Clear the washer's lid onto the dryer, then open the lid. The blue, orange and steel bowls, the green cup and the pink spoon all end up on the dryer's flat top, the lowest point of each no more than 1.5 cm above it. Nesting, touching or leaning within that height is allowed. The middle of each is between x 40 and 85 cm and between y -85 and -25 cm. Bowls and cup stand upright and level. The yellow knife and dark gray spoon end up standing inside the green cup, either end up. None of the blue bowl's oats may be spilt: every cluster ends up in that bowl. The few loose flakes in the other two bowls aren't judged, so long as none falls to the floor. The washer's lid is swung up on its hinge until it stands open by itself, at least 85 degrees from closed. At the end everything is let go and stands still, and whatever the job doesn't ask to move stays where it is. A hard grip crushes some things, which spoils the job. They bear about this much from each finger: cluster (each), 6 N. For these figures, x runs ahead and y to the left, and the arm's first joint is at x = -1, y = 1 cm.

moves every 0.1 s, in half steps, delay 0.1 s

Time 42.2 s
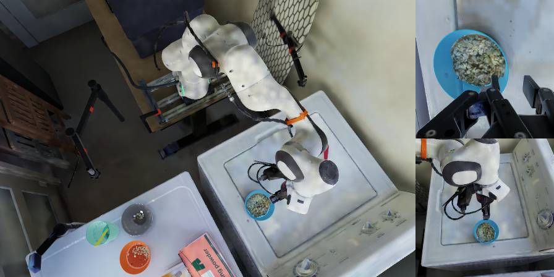C573 R566767278478597489586524545035e512674380

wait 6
R496520500
R494540499
R490554497
R491564491
R493558487
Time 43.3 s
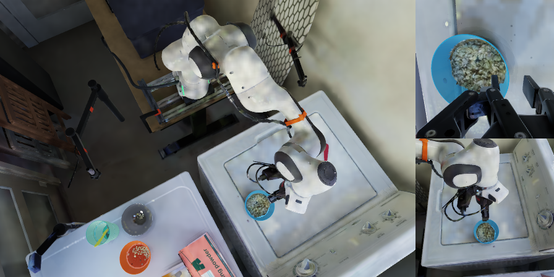C573 R565771279477597491586524545035e512675379

R497550486
R499532488496500496466
R503520490494500497466
R505510490494500497469
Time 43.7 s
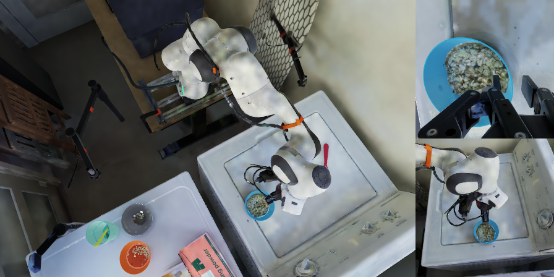C573 R564777278477597492586524545027e512676378

R505508490494498497479
R505506491496498496488
R505506493
R504482496
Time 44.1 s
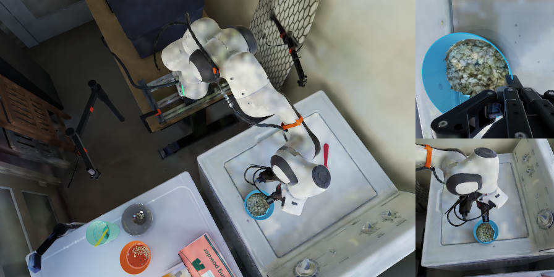C573 R564777278477597490586524545003e512676378

R502456498
R500436500
R500418502
R496432504
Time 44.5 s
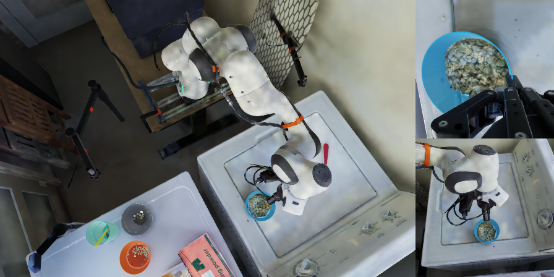C573 R565773276479597488586524545003e512676379

R497454508
R497474510
R497486512506498501498
R497488512506498501498
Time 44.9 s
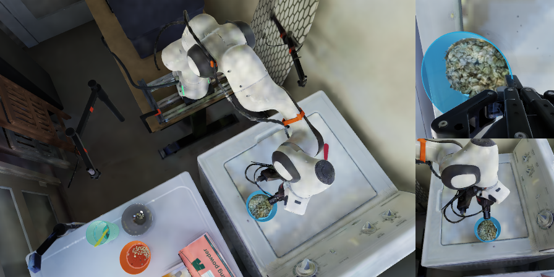C573 R565768276479597487586525544003e511674380

R499488512506498501498
R499488510506498501498
R503490508
R505492506
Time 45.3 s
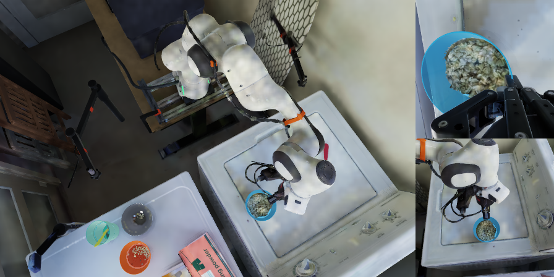C573 R564767277478597488586525544003e511674380

R504498504
hold
hold
hold
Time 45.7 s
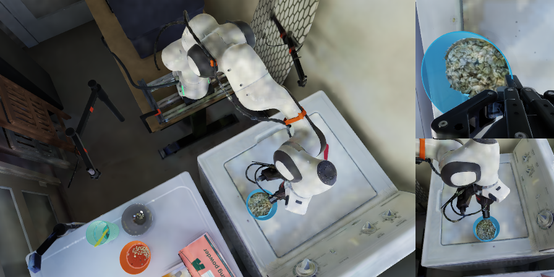C573 R564766277479597489586524545003e511674380

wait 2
R496474498
R494448501
R476418504500496500498
R459396508500492500498
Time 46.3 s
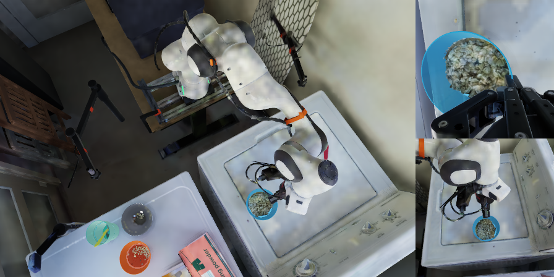C573 R564763277478597490586524546003e510673381

R423410515500486500498
R391432520500482500498
R356474529500478500498
R333506537500474500498
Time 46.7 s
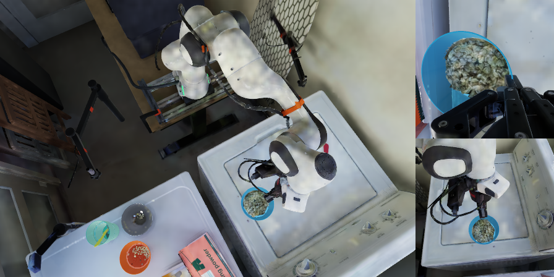C573 R554749278478597488582524552003e505667387

R325526542498470498498
R323534546496468496498
R328534552496466496498
R330532553494466497498
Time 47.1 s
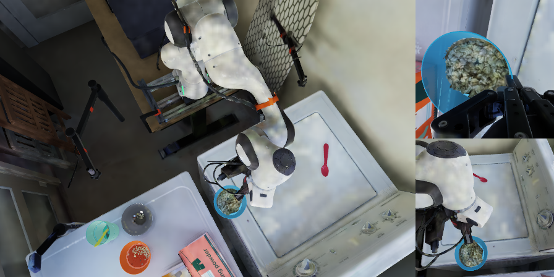C573 R528751282479597488573524564003e495661397

R334530553494466497498
R336530551494466497498
R338530535494464497498
R341532518492462497498
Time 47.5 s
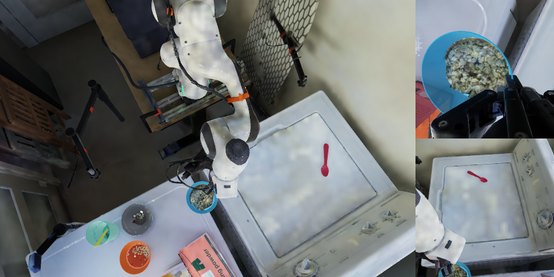C573 R501756287481597485562523575003e487657408

R360532482492460497498
R379534453492460497498
R409532406494460497498
R432536368494460499498
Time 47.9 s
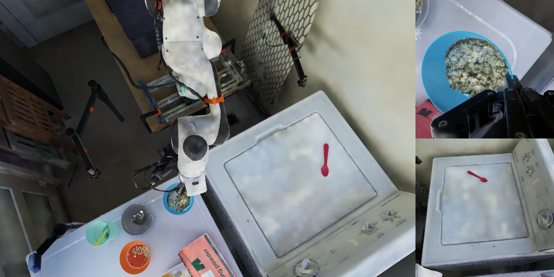C573 R478760286486597481547523585003e482656410

R455542353494466503498
R468548350494472505498
R475568380494482505498
R476582408494488503498
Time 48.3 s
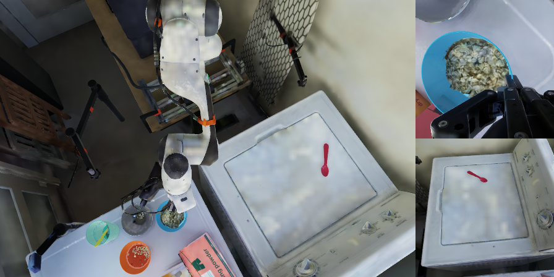C573 R471764271490597479532523592003e483660397

R477576440494494503498
R480562460494496501498
R487542469494498501498
R494530474494498501498
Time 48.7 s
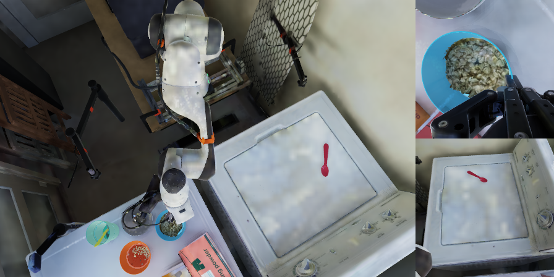C573 R468775265490597479529523593003e485664386

R498518476492498501498
R498512478492498499498
R498508480494500499498
R498508482494500499498
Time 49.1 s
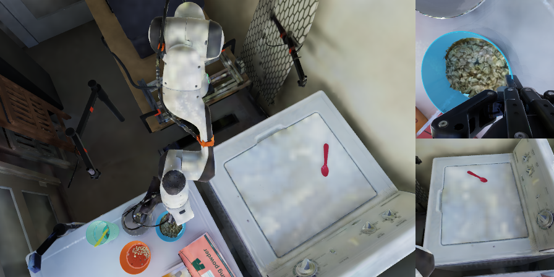C573 R468777264490597479528523593003e485665385

R496508482494500501532
R496508482494500501532
R497506484494500501529
R497506490496500500520
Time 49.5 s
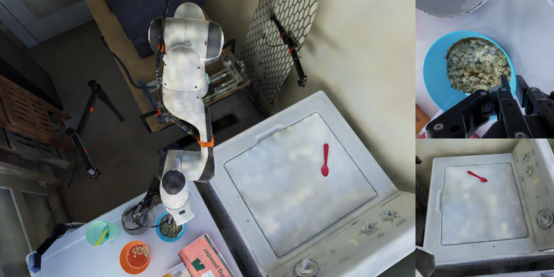C573 R468778263490597477528524593019e485666384

R499502494498500500511
hold
hold
hold
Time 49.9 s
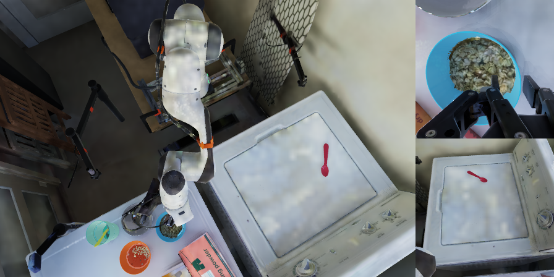C573 R468778261490597476528526592035e485666383

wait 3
R503474508
R505450514
R518426526502502500500
R530408541504506500500
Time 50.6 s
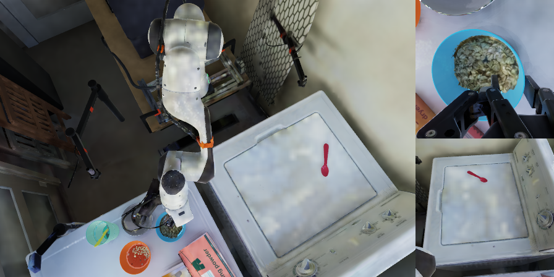C573 R468777261490596475528527592035e485666384

R557422555506514499500
R580444563508522499500
R613476576510530499500
R636498584512538501500
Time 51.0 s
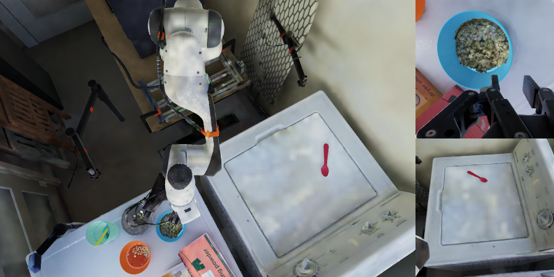C573 R477765264491597476534526590035e485662391

R649508591512542501500
R651510591510546501500
R647506591510548501500
R643504590510548501500
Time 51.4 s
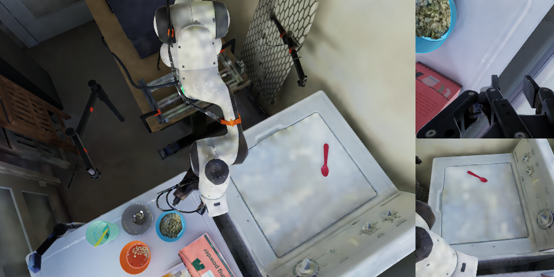C573 R503767273490598482551520583035e490661394

R638502588508548501500
R638502584508548501500
R636502580506550501500
R637502576506550501500
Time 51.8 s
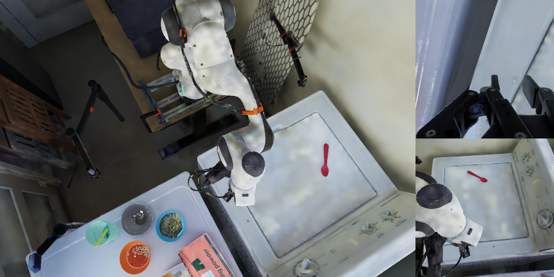C573 R528769284491599489569515571035e494661396

R639502572506550501500
R643506567508550501500
R646510563508550499500
R650512563508550499500
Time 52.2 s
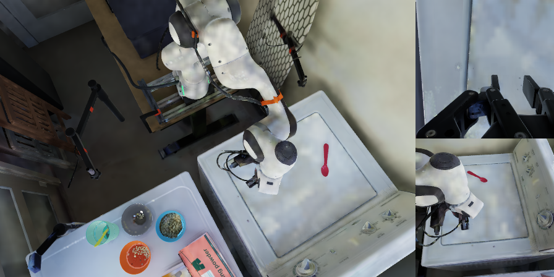C573 R552769295491599492584512554035e499662396

R652514561508550497500
R654514562508550497500
R654514560508550497500
R654512560508550499500
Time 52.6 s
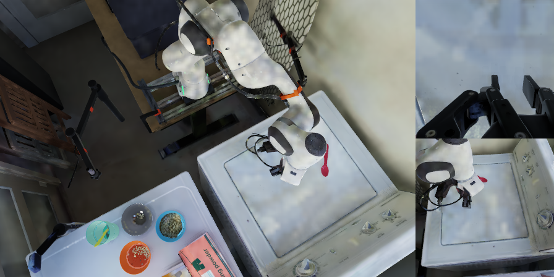C573 R577771305494600496594507534035e507665394

R656512560506550499500
R658512560506550499500
R656514560506550497500
R656514558506550497500
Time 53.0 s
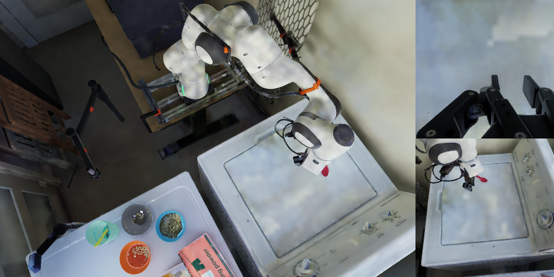C573 R602773314498600498599502512035e516670391

R637514550504546500500
R620512543504540502500
R585510530504532504500
R558506521504524504500
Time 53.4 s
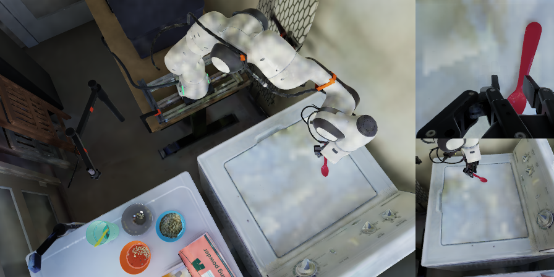C573 R623774322502600499600498492035e526676389

R527502510503516506500
R509500505503512506500
R499498506503508508500
R495498507503508508500
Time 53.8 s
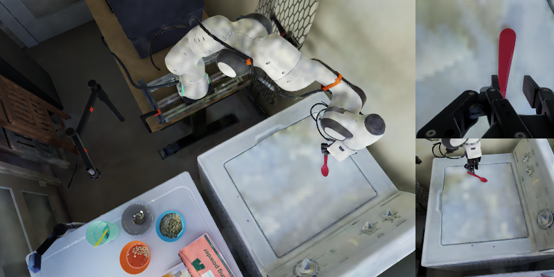C573 R630775323503600499599497487035e529680388

R493498509503506508500
R493498509503506508500
R495500509503504506500
R496500504
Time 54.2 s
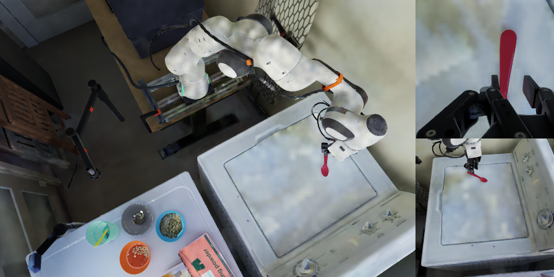C573 R629775324501600500599499485035e530680388

hold
hold
hold
hold
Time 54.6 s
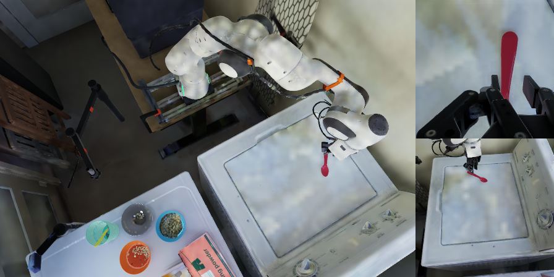C573 R629775324500600501599501484035e531681388

hold
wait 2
R502526500500504500500
R504554500500506500500
R504566500
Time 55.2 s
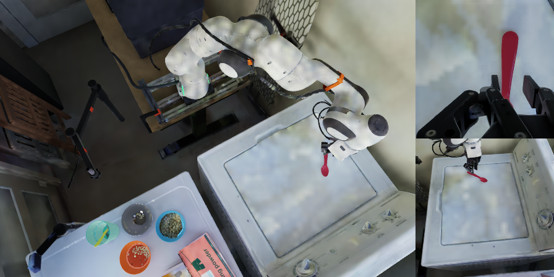C573 R629776324499600501599501483035e531681388

R506568497
R508546495496502496466
R506524495496502496466
R504506496495500494468
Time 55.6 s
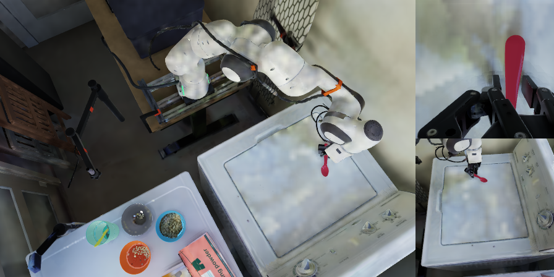C573 R629785325498600502598503481027e533684386

R504498496495500494479
R502498496496500496482
R502498496496500496482
R498474498496500496482
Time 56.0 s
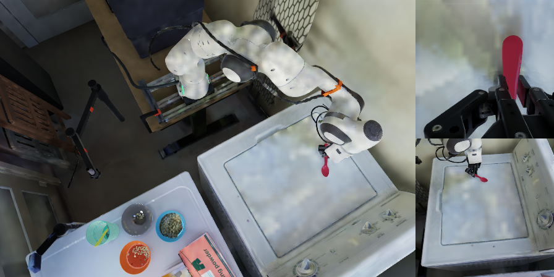C573 R630785324499600502598502481019e533685386

R496450500
R492430501
R490422503
R487442507
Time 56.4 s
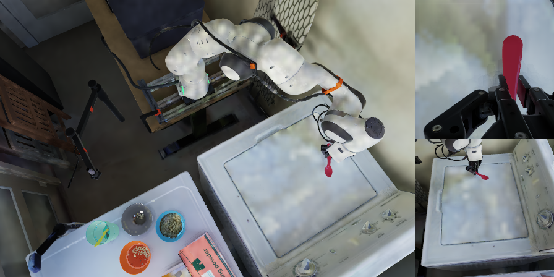C573 R631780323501600500598499481019e532683387

R487464509
R489484509503500506490
R489496509505500506490
R489498509505500506490
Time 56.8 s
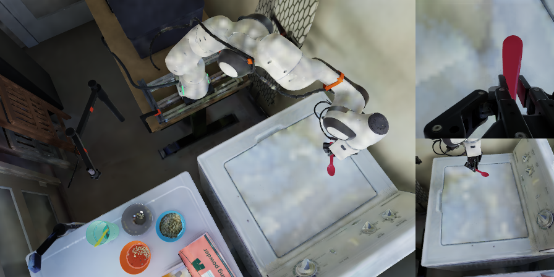C573 R630774323502600499598498481019e531681388

R491496507505500506490
R494496505
R498494502
R502496500
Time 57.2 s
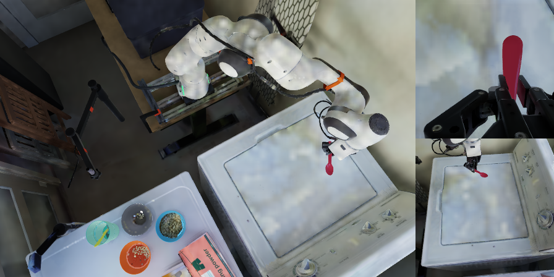C573 R629774324500600500598501481019e531681388

hold
hold
R504502500
R502504500
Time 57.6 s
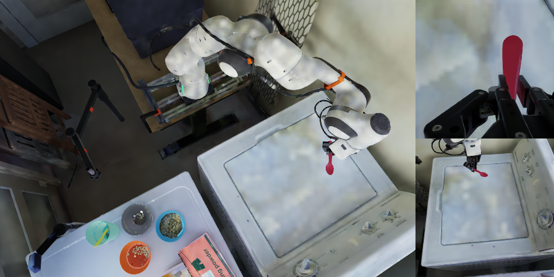C573 R629773324499600501598501481018e531681388

R502504498
R502504498
R502504498
hold
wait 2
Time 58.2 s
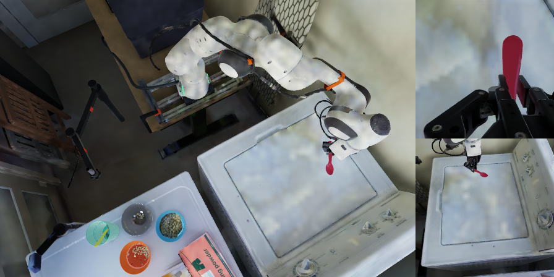C573 R629774324499600501598501481018e531681388

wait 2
R475500492498496500490
R450500484498494500490
R407500470498488500490
R368498464498480498490
R340492458498476496490
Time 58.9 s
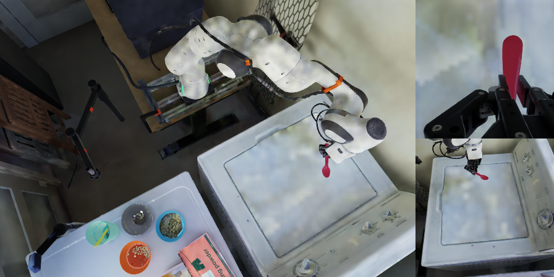C573 R623775321498600501598502482018e528679387

R324490464498474496490
R319490470498474496490
R319492476498472496490
R321494478497472494490
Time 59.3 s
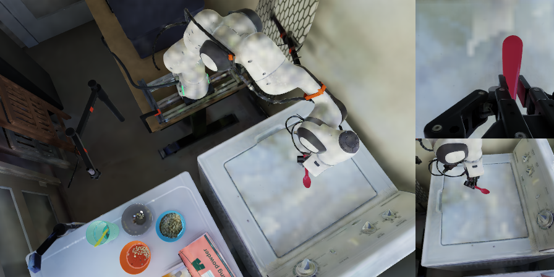C573 R600774311497600501600503492018e517672388

R323496478497472494490
R323496476497474494490
R325496476497474494490
R329496475497474494490
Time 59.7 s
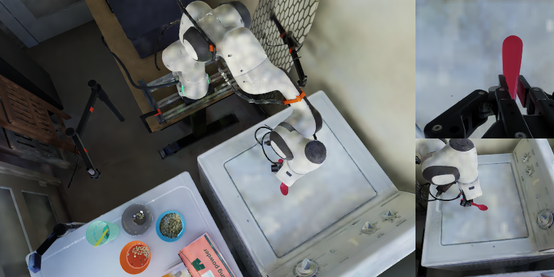C573 R574774304497600502600502503018e507666391

R331496473495472494490
R333496473495472494490
R335496471495472494490
R337496471495474494490
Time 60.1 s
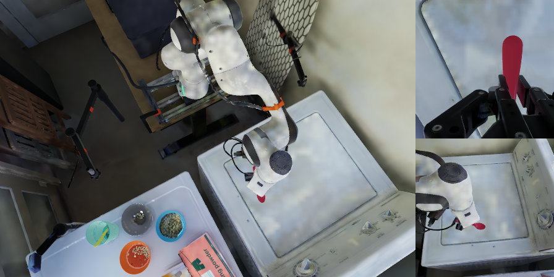C573 R548774296497600502599502515018e499663393

R339498470495474494490
R341498468495474494490
R341498468495472494490
R342498466495472494490
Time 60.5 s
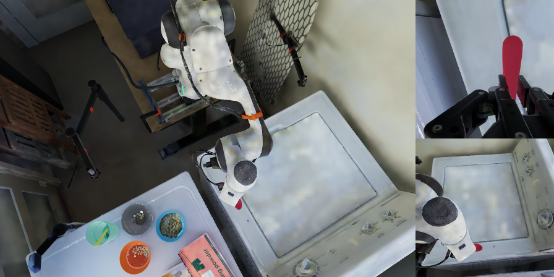C573 R523774289498600503597502525018e493662394

R342498464495472494490
R346498462495474494490
R347498456494474497490
R367510456496476496490
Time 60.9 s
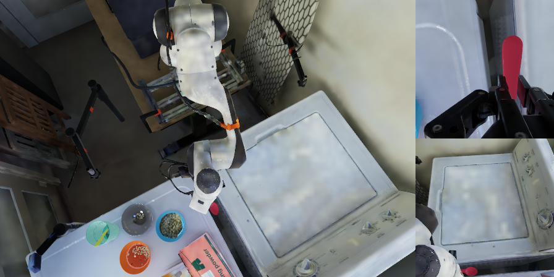C573 R498774284499600502593500536018e488662392

R386522458496478496490
R419550465496484498490
R441570469496486498490
R468568477496490498490
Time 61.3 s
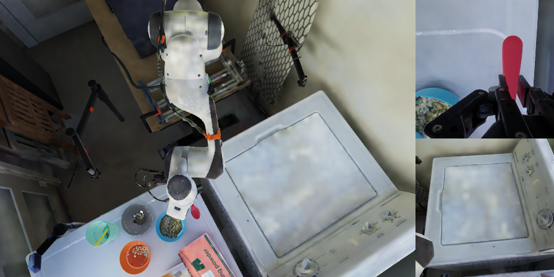C573 R480777279499600502590500543018e485664388

R482558482496492498490
R491540485496494498490
R493528487494494499490
R493514489494494499490
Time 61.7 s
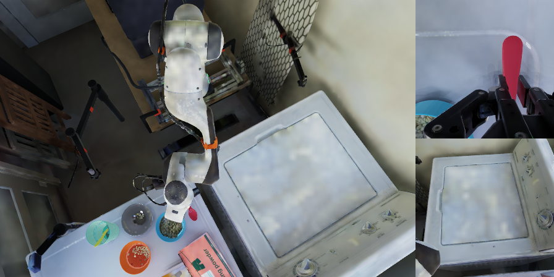C573 R478786278499600503590499544018e485666383

R493508491494494499490
R493504493494496499490
R493504493494496499490
R493504493494496499516
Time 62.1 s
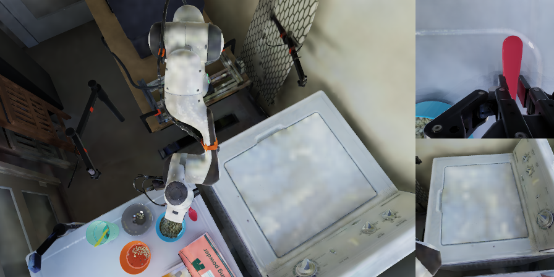C573 R478786277499600503590499545018e485667382

R493504493494496499516
R494504497496496498516
R494504501498498498508
R496502504
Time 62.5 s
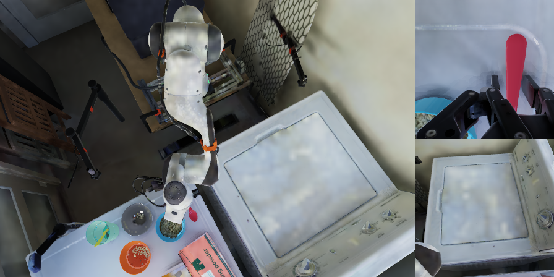C573 R477787276500600501589500546035e485667382

R498500504
R501500506
R501500506
R501500506
R501500506
R501500506
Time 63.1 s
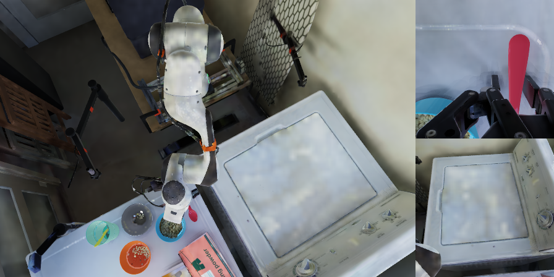C573 R477787276500600500589500546035e485667382

R501500506
R501500506
R501500506
R502500504
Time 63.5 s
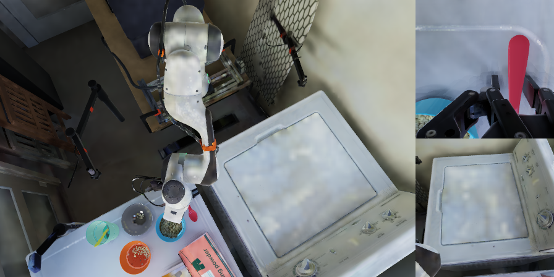C573 R477787276500600500589500546035e484667382

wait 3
R502474502
R502448502
R511420507498494502540
R517398511496490504540
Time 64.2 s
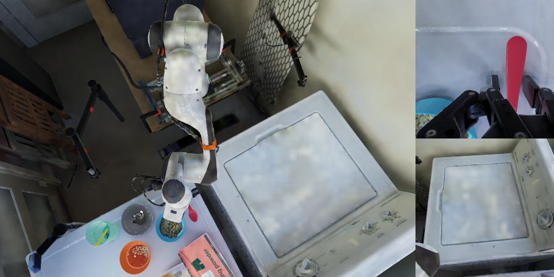C573 R477785277501600500589499546036e485666384

R538410523492480505540
R553430535491470507540
R584460559483454508533
R609478571476442506524
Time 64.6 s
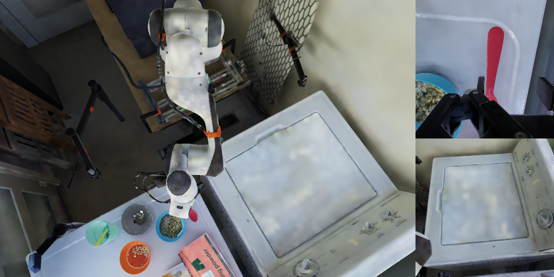C573 R484774279501600496584501555069e485662392

R628486579468434507515
R636486586465428507506
R638484588463426507500
R639480590461424508500
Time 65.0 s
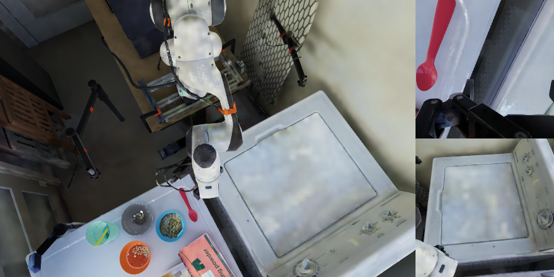C573 R505774290504599484561510578089e486657405

R638480588460426506500
R638478584458426506500
R640478582458426504500
R642480580458428504500
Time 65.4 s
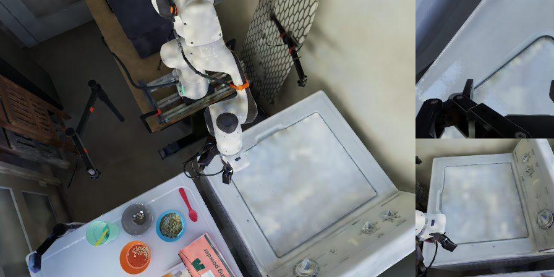C573 R528775304512594469528527592089e486655417

R642480584460430502500
R641480590460430500500
R635482598460432498500
R630482607459434496500
